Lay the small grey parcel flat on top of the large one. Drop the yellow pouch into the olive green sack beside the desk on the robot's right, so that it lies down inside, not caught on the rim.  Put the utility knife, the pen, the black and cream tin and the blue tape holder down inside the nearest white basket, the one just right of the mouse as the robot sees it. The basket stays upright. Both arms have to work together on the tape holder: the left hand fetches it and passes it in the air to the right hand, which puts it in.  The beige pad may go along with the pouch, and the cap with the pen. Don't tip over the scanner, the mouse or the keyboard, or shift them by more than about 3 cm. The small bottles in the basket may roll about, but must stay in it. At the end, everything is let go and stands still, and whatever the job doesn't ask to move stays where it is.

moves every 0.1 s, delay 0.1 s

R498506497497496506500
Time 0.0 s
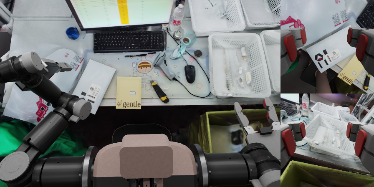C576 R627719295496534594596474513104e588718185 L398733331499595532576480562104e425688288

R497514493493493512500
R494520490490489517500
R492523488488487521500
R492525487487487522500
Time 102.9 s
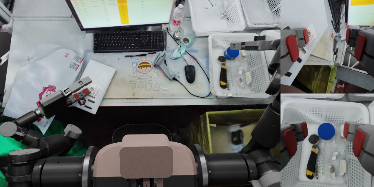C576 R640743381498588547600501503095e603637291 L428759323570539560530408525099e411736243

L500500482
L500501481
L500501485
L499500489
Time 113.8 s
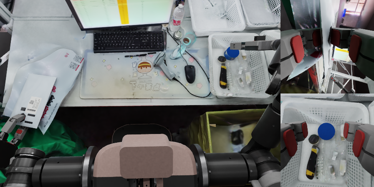C576 R640743381498588547600501503095e603637291 L344761284528524593497404526011e370725207

L499504500499500500540
L500502500499500500540
L500500500500500500517
L500500500500500500506
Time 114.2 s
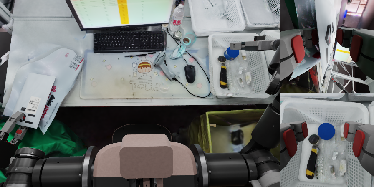C576 R640743381498588547600501503095e603637291 L344762284528525593497404527051e370725207

hold
hold
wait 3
L497500489499499501500
L494501478497498501500
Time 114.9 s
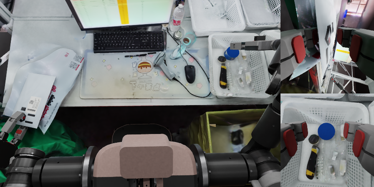C576 R640743381498588547600501503095e603637291 L343762282527526593497404528054e370725205

L493501475496498501505
L493500475496498501500
L496489478497499501523
L499477482498499501525
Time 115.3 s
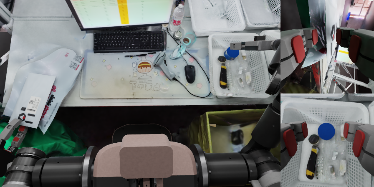C576 R640743381498588547600501503095e603637291 L341758271524532592497406533076e370722199

L500474485499499500526
L500475488500500500522
L500487494500500500507
L500497499
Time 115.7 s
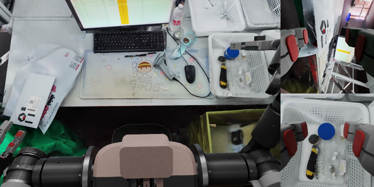C576 R640743381498588547600501503095e603637291 L341751267524532592497406533096e371721196

hold
L500500500500500500506
hold
hold
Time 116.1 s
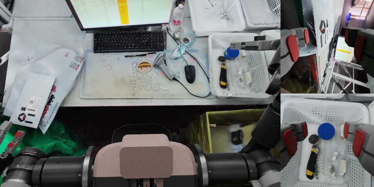C576 R640743381498588547600501503095e603637291 L341751267524532592497406534096e371721196

L500500500500500500506
hold
hold
L500500500500500500506
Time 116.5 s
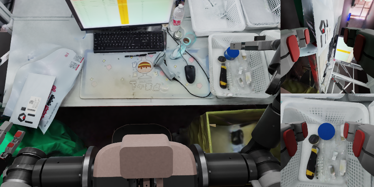C576 R640743381498588547600501503095e603637291 L341751267524532592497406534099e371721196

hold
hold
L500500500500500500505
hold
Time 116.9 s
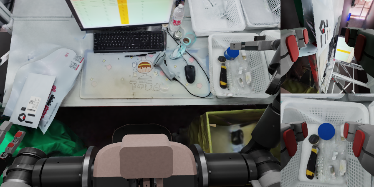C576 R640743381498588547600501503095e603637291 L341751267524532592497406534098e371721196

hold
hold
hold
hold
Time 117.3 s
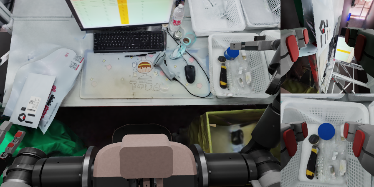C576 R640743381498588547600501503095e603637291 L341751267524532592497406534094e371721196

hold
hold
hold
hold
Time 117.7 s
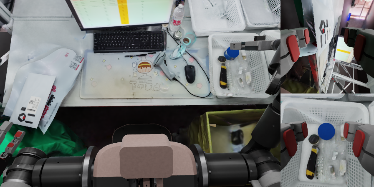C576 R640743381498588547600501503095e603637291 L341751267524532592497406534096e371721196

L500500500500500501505
hold
hold
L500500500500500500505
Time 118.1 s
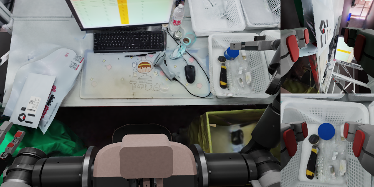C576 R640743381498588547600501503095e603637291 L341751267524533592498406534100e371721196

hold
hold
L500500500500500500505
hold
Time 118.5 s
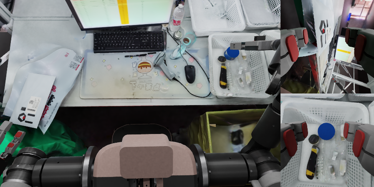C576 R640743381498588547600501503095e603637291 L341751267524533592498406534095e371721196

hold
L500500500500500500507
hold
hold
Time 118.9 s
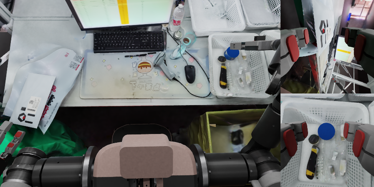C576 R640743381498588547600501503095e603637291 L341751267524533592498406534093e371721196

L500500500500500500506
hold
hold
L499500500500500500506
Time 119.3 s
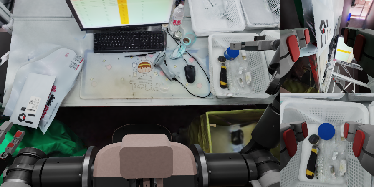C576 R640743381498588547600501503095e603637291 L341751267524533592498406534099e371721196

hold
hold
L500500500500500500506
hold
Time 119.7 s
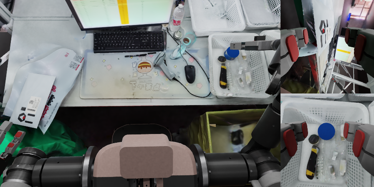C576 R640743381498588547600501503095e603637291 L341751267524532592498406534098e371721196

hold
hold
hold
hold
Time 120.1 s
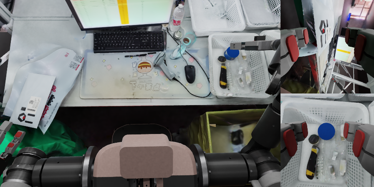C576 R640743381498588547600501503095e603637291 L341751267524532592498406534096e371721196

hold
hold
hold
hold
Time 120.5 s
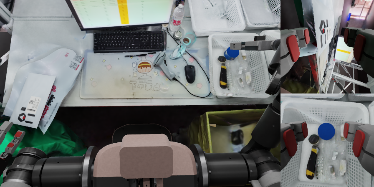C576 R640743381498588547600501503095e603637291 L341751267524532592498406534097e371721196

hold
hold
hold
hold
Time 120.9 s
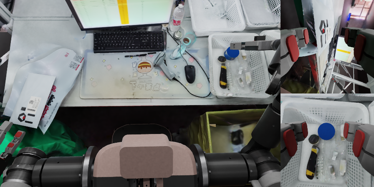C576 R640743381498588547600501503095e603637291 L341751267524532592498406534099e371721196

hold
hold
L500500500500500500505
hold
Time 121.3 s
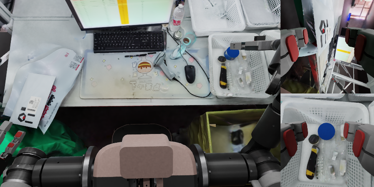C576 R640743381498588547600501503095e603637291 L341751267524532592498406534094e371721196

hold
L500500500500500500505
hold
hold
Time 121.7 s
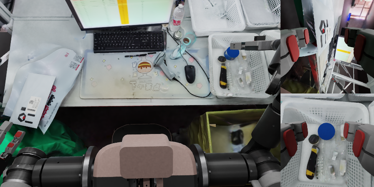C576 R640743381498588547600501503095e603637291 L341751267524532592498406534096e371721196

L500500500500500500506
hold
hold
L500500500500500500507
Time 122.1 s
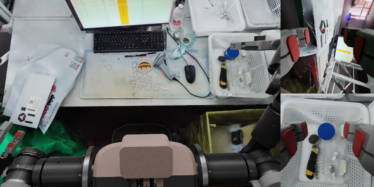C576 R640743381498588547600501503095e603637291 L341751267524532592498406534099e371721196

hold
hold
L500500500500500500506
hold
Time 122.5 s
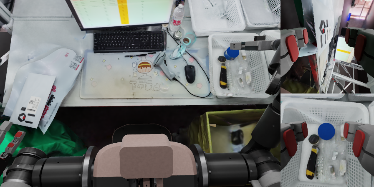C576 R640743381498588547600501503095e603637291 L341751267524532592498406534095e371721196

hold
L500500500500500500506
hold
hold
